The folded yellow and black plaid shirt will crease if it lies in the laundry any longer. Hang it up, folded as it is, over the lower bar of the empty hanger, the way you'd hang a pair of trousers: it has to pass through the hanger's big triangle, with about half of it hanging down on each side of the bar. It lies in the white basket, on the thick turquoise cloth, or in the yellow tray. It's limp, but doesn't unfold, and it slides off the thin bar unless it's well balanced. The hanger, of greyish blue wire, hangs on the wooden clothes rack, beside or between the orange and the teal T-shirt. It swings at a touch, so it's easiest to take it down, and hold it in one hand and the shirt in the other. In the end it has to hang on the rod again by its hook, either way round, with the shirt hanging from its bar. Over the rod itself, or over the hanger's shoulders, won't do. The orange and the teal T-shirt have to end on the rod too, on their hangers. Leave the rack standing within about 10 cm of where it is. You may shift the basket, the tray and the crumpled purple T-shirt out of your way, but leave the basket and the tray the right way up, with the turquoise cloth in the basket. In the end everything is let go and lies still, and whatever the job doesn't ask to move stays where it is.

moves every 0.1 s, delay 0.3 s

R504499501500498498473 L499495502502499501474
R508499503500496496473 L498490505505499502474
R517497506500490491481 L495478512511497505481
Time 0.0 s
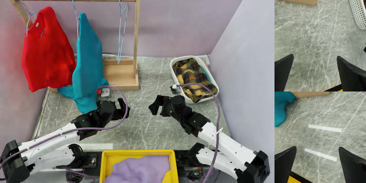C558 R533700353455553572587543523086 L487700348535549580588455489086

R525494510501486487500 L492466518516495508500
R529489512502480484500 L491453523521494510500
R529486512503476482500 L492440527525493510500
R517489505503478486500 L495448523521495506500
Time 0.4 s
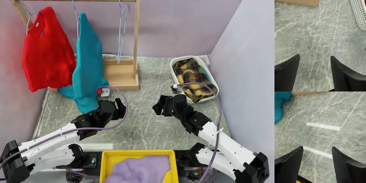C558 R539702354457557570589538524060 L486700349531548582591459489061

R517491503502476485500 L493449524522494507500
R520492503502475484500 L492449525523494508500
R515490504502480488500 L494454521519495506500
R521489507503480487500 L494449525521494506485
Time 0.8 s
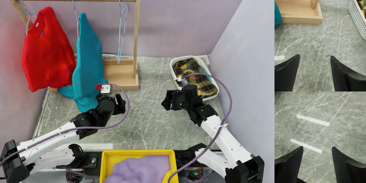C558 R548701359456564563589526537060 L484690355525535590594470486061

R521490505502477486500 L493446528523494507485
R528488509502474483500 L490443535526493508489
R533488512502474482500 L488440537528492509500
R532491509502472481500 L488439536528492508500
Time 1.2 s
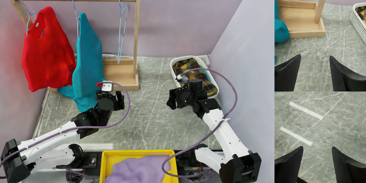C558 R557699362455571555584513552060 L482681362519521596597483485047

R532492507501471481500 L490440534528493508500
R533494507501471481480 L491448527524494506500
R533496507501471481480 L493454520520496505500
R533501506500472481486 L496463511515498502500
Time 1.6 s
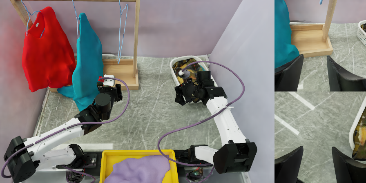C558 R567697367458578547575500566060 L479672371512504599599495488046

R534503507500472481500 L498470506510500500500
R536505508500473480500 L500477503507501499500
R538506509500474479500 L501481502505501499500
R539506510501474479500 L502482502505501499500
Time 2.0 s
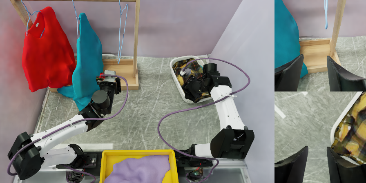C558 R577697371463585537557489582040 L477665376507492599600501493046

R540505511501474479500 L502483502505501498500
R542505512501475479500 L502484502504501498500
R542505512500475478500 L501487502503501498500
R540505511500476479500 L501492501
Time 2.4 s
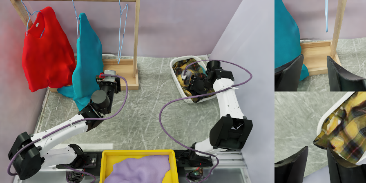C558 R588701374471591530535481592040 L477664376508490599600502492046

R537504511499477480500 L501498500
R531502508499481484500 L501502500
R526500508500484486500 L501502500
R522499506500486488500 L501502500
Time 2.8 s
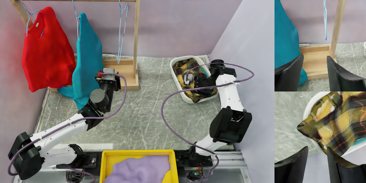C558 R599704378482595526511476596040 L477660377508487599600500492046

R520498506500488490500 L500502500
R518499507500490491500
R516498507500491492500
R513497507501493494500
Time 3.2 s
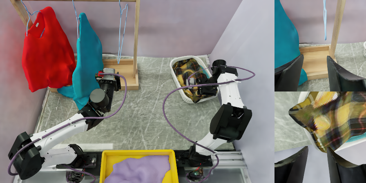C558 R605705380489597523495476597040 L477660377508487599600500492046

R512496507501494494500
R513496507501494494500
R513497507501494494500
R511497506501496495500
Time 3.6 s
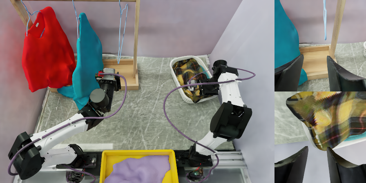C558 R608706381493597522487477596040 L477660377508487599600500492046

R509496505501497496500
R506496504500498498500
R505497503
R505497502
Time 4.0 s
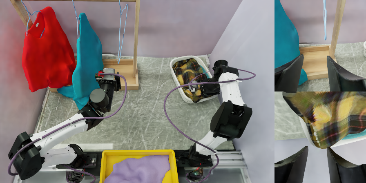C558 R610706382496597523483477596040 L477660377508487599600500492046

R505496501
R504496501
R502498499
R500500498
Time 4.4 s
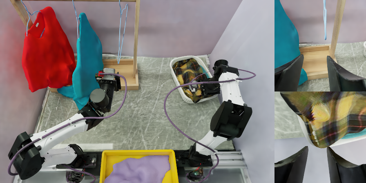C558 R611706383496597523482476595040 L477661377508487599600501492046

R499502496
R499502497
hold
hold
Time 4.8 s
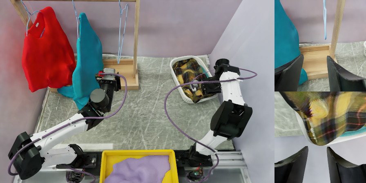C558 R612705383496597523481477595040 L477661377508487599600501492046

hold
R499509502 L506501508500500500489
R499517504 L511502517500500500489
R498528507 L517501530500500500492
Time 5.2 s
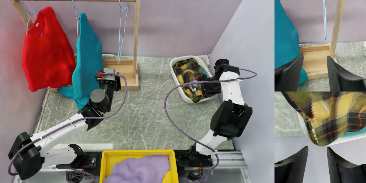C558 R612705383496597523481477595040 L477661377508487599600501492046

R498536509 L520498537
R498534510 L518493534503501497500
R499528511 L514488530504501496500
R499521511503501499500 L509486525504501495500
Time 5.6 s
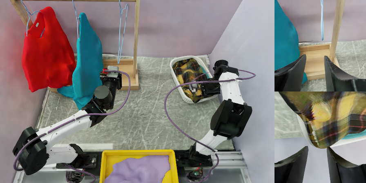C558 R612711383496598521481479596040 L481664384508491599600504492036

R498518509503501499500 L506484522504501495500
R497516507 L504486519504501496500
R496515506 L504489516503501497500
R495513505 L505491514503501497500
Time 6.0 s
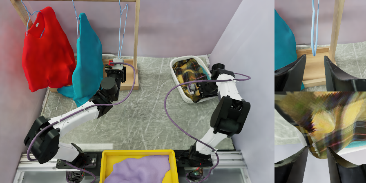C558 R613717385497598522481478596040 L484663393508490599600504492036

R495513505 L505492512503501497500
R495512504 L504493511502500497500
R494513504 L503492511502500497500
R494513503 L503491512503500497500
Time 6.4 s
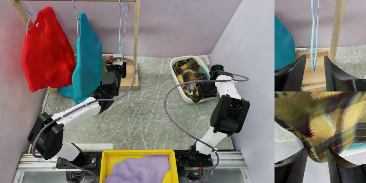C558 R613720386497597522481477596040 L485662397509490599600503492036

R494513502 L502493509502500497500
R494511501500500501460 L502496506502500498465
R494509500499500501460 L502495503502500498465
R493510497498500501474 L502494502502500498478
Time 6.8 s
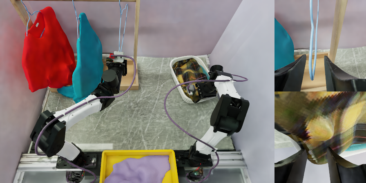C558 R613721387498597523481476595040 L485661400508489599600503492036

R494510496498501502491 L502495502
R494509496498501502491 L502495502
R495508497498501502491 L501495502
R495506497 L501494501
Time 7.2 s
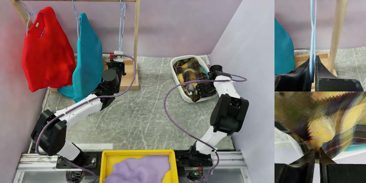C558 R613722388499597525481476595009 L485661400508489599600502492003

R495506497 L500493501502500498498
R495506497 L500494500
R495505498 L500496500
R496505498
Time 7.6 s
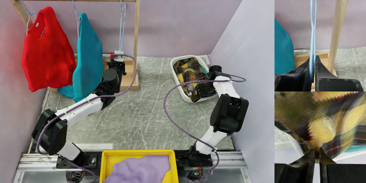C558 R613722388499597524481476595009 L485661400508489599600502492003

R496504498
R496504498
R496504498
R496504498
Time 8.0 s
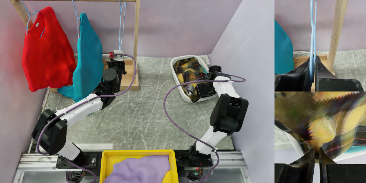C558 R613722387499597524481476595009 L485660400508487599600501492003

R497504498
R497504498
R497503498
R497503498
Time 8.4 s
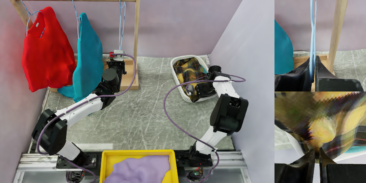C558 R612723387499597524482476595009 L485660400508487599600501492003

R497503498
R497503498
R498502498
R498502498
R498502498
R498502498
R498502498
R498502499
R498502499
R498502499
R498502499
R498502499
R498496499501499502492 L500497499
R498489499503499502492 L500493498
R498473499508499503492 L499483495
R498457500513499504492 L499472492
R498443501517499504492 L499469484
R500430503520499503492 L499469477501499499498
R503422506523499501492 L497469471501498499498
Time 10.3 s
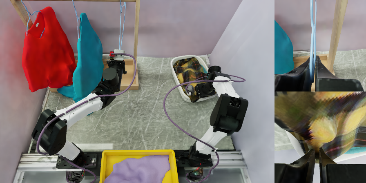C558 R611722387497597525482475595009 L486658401508488599600501492003

R505431507521499499492 L497474476
R507427509522499499492 L495482473500497499498
R508423509523499498492 L493490469499496500498
R509430509521499497492 L494495473498496501498
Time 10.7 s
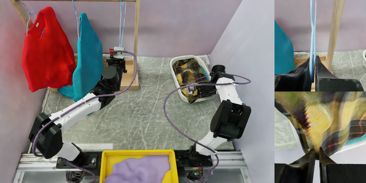C558 R609712385491594534485465593009 L487651395509487599600500491003

R508423509523499497492 L494497469498497501498
R508431508520499496492 L492505477497496502498
R508424508523499497492 L490512472494498502498
R507417507525499497492 L489515466492499501498
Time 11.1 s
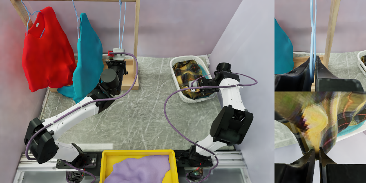C558 R609704386488590542486457589009 L487645388507485599600497492003

R507424506523499496492 L489515472492499501498
R506418506525499496492 L488514470492500499498
R506428505522499495492 L490516479492500500498
R506422503524500496492 L489521474489502499498
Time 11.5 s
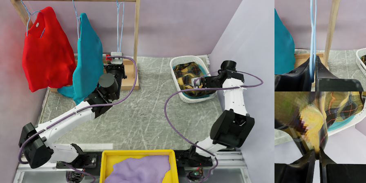C558 R610695387486586550488449585009 L485645380507488599600495493003

R506429502522500496492 L491520480491502500498
R506419501525500496492 L487521475489503498498
R508426501522500494493 L490520482491502500498
R510418500525501494493 L489523476488504499498
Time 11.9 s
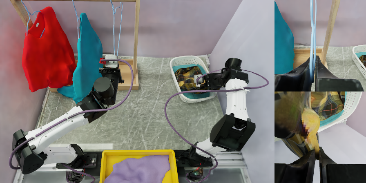C558 R609688388484581556490442581008 L483645374508493599599490491003

R510427500522501493493 L493522482490504500498
R510420497525502493493 L491523475487506498498
R510426497523501492493 L494519481490505499498
R510417495526502493493 L491519474488507498498
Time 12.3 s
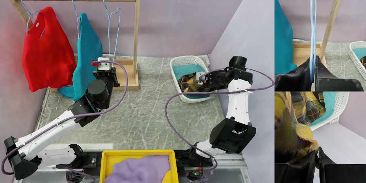C558 R609680388482576562492436576007 L479646369510499600598485490003

R510423496524501492493 L494515480491506499498
R509419495525502492493 L492514475490507497498
R509427495522501491493 L495509482493505498498
R507418493525502491493 L492510475490506496498
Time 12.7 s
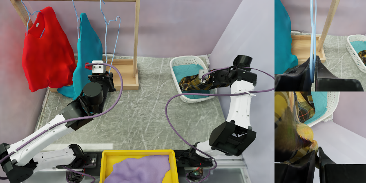C558 R609673388480571567494431572007 L476649363514507599597481487003

R507424493523502491493 L494507481492505497498
R505414490526502491493 L490507474490507495498
R505421491524501491493 L492505479493505496498
R506428492522501490493 L494505485494504498498
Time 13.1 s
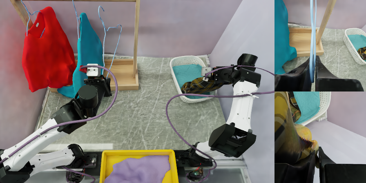C558 R610667388480567572496426568007 L474651358519513597596476485003

R504424490524501491493 L493506482493504497498
R500416488526501492493 L488508474489506495498
R500417488525501491493 L489507475491506495498
R500421489524501490493 L490504481494504496498
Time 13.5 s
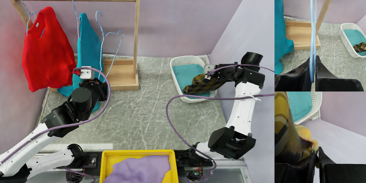C558 R609661387479562575497423563007 L473651353524517596594470482003

R498417487525501490493 L489507478492505495498
R499426488523501490493 L492508484492503498498
R498424488523501490493 L492509482492504498498
R490418487524499491493 L497515480490507495498
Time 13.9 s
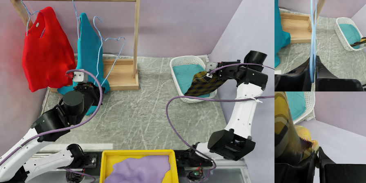C558 R609655387479557579498419558007 L469651347530520593590463479003

R491422487523500490493 L498514483492506495498
R494428487522500490493 L499513488493504497498
R488427486522499491493 L503521485491507496498
R481425486522498491493 L512532488490509494498
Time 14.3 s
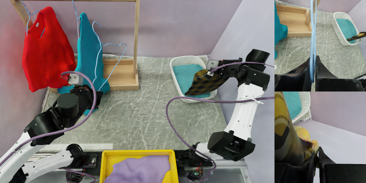C558 R608648387478552582500416554007 L468653342536526590587457478003

R482426487522498490493 L512531491491508496498
R479426486522498491493 L521538495490510495498
R483431485521500491493 L524529497493509494498
R478428484521499491493 L529534501494510492498
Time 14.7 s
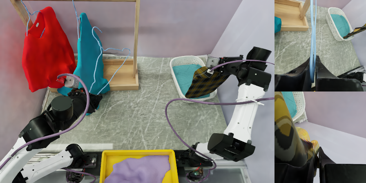C558 R603643387475549584499414550007 L469657338542529586583450476003

R486431484521501490493 L523522500496508493498
R485430483521502491493 L526520502498508491498
R485431483521503491493 L529520504498508489498
R488433483521503491493 L525520505499507491498
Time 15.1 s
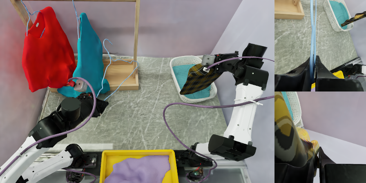C558 R595638387469546583497412548007 L475668338551535579579445474003

R485430483522502492493 L528524505497508491498
R485430483522503493493 L531522506498508490498
R478427483523502493493 L536528506497510489498
R485432483522503494493 L528523505498508491498
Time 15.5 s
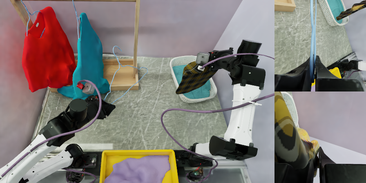C558 R588634387467545583495411546007 L482674338558534574573438471003

R489435485521504495493 L529521504498509490498
R490437486521504496493 L530518505499509488498
R483433487522503496493 L534523506498510486498
R478433487523502497493 L535525511497510484498
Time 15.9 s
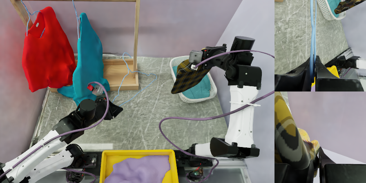C558 R578629386462542583492410542007 L490684340565536567568432471003

R479433488523502498493 L535521515496510481498
R491437488523504499493 L527510513498508482498
R494436489523505500493 L523502518498506479498
R495435489524505500493 L521489523500505474498
